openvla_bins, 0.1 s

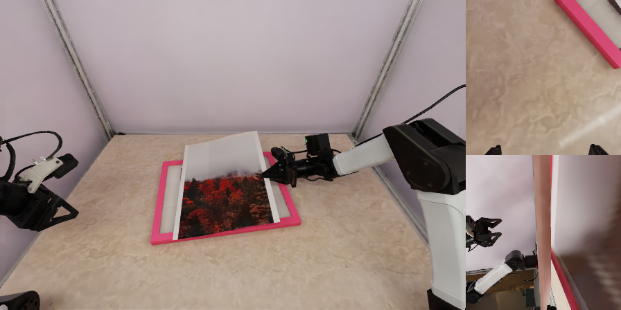R 105 64 681, -98 19 4, 16 71 69, 1. L -378 118 478, 25 38 89, 87 33 -38, 54. Camera 579, 0 -77 -64

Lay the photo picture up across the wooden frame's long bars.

129 130 130 128 128 127 0 128 128 128 128 128 128 152
